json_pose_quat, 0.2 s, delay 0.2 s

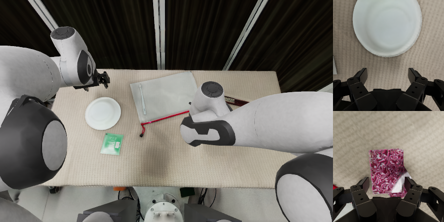R 464 -115 13, -2 2 -100, -86 52 3, 68. L 588 350 81, 0 1 -100, -27 96 1, 78. Camera 179 26 831, 39 -1 -92, 6 -100 4
{"right": {"position": [0.464, -0.115, 0.013], "rotation": [0.005, 0.492, -0.871, -0.012], "gripper": 0.068}, "left": {"position": [0.588, 0.350, 0.081], "rotation": [0.001, 0.135, -0.991, -0.003], "gripper": 0.078}}

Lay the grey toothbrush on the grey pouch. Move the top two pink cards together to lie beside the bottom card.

{"right": {"position": [0.465, -0.114, 0.013], "rotation": [0.004, 0.491, -0.871, -0.011], "gripper": 0.049}}
